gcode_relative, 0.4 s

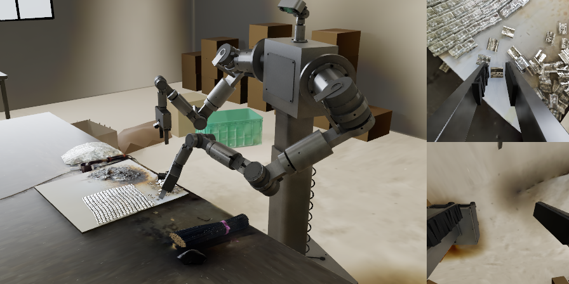R 414 -540 70, -1 -1 -100, 2 -100 1, 96. L 561 4 19, 35 -31 -88, -45 -88 13, 21. Camera 944 1675 877, -32 -88 -34, -94 34 0

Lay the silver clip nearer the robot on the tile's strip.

T2 G91 G1 X-4.2 Y2.7 Z12.9 A-0.1 B-0.1 C0.1 S23.8
